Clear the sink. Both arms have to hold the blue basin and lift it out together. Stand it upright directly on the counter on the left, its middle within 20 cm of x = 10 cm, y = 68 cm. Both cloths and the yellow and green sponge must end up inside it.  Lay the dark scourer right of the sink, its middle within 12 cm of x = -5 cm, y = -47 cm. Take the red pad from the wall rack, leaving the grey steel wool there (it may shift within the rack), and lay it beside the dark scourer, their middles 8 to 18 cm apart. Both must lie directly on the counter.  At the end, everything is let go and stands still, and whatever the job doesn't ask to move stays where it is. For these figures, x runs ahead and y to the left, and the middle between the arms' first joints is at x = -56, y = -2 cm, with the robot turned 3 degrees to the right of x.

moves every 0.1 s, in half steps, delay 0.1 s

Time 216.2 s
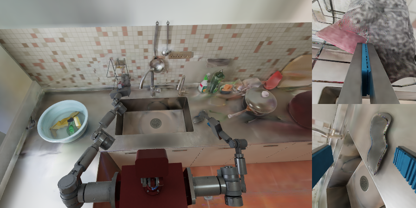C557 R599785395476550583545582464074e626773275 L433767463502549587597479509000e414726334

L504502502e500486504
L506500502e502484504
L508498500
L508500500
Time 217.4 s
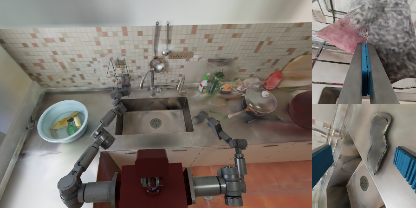C557 R599785395476550583545582464074e626773275 L433767463501550587597480510000e416722335

L504500500
L506500500
L506500500
L504500500
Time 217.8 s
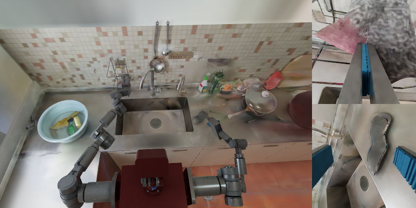C557 R599785395476550583545582464074e626773275 L433767464501550587597480510000e416722335

L504500500
L506500500
L498498494
L489496489
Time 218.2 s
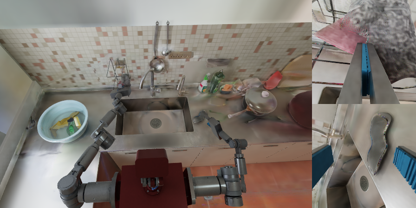C557 R599785395476550583545582464074e626773275 L433767463502550587597480510000e414724334

L483494485
L481488485
L477488485
L488492491
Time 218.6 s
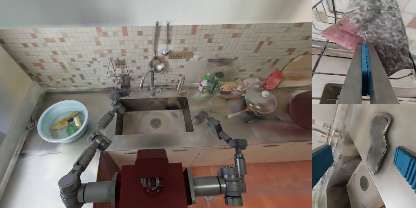C557 R599785395476550583545582464074e626773275 L432764460504549587597478508000e407732333

L486494499502502504514
L478486501504502506509
L476482503504502506500
L476482503504502506500
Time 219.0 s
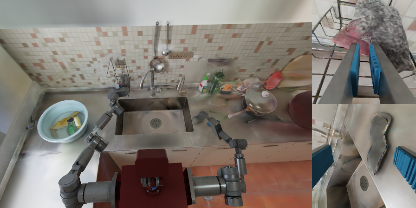C557 R599785395476550583545582464074e626773275 L428762460503548588598481506010e403733333

L478484501504500506500
L478488503504502506528
L474492507504502506528
L470494506506502506508
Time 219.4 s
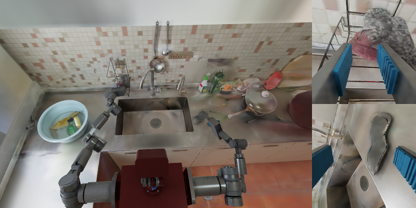C557 R599785395476550583545582464074e626773275 L423760460502546589599485505038e399734332

L472494507506502506500
L472494507504502506500
L482494505
L482496505504500504537
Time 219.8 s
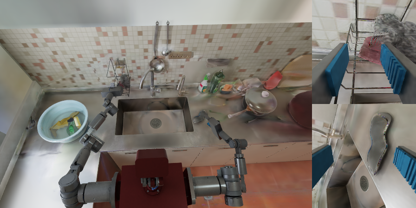C557 R599785395476550583545582464074e626773275 L417759461502544590599489504038e396734332

L478498507506502506537
L480496507504502506514
L480500505502500506500
L482498505504502504500
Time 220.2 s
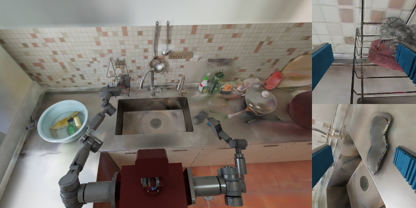C557 R599785395476550583545582464074e626773275 L414758463501541591600492502075e394734331

L482498505504502504500
L484496505
L488498503502500504500
L488498503
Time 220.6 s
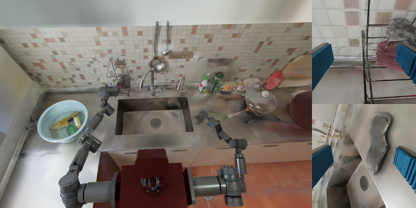C557 R599785395476550583545582464074e626773275 L411758464501539592600495501075e392734331

L490500503502502502500
L490498503
L490498503502500502500
L490498503502500504500
